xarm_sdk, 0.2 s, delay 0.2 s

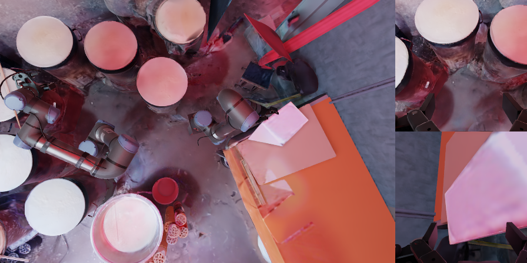R -114 -892 934, -41 -80 -44, -11 53 -84, 87. L 373 446 1196, 50 2 -86, 0 -100 -3, 87. Camera -156 -142 2408, 5 -12 -99, -28 -96 10
right.set_servo_cartesian([-113.8, -891.9, 934.0, -117.7, -18.0, 161.7])
right.set_gripper_position(847)
left.set_servo_cartesian([373.4, 445.9, 1196.4, -178.3, -30.2, -1.1])
left.set_gripper_position(845)

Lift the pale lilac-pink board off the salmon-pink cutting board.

right.set_servo_cartesian([-86.4, -863.7, 919.3, -108.4, -13.9, 155.9])
right.set_gripper_position(846)
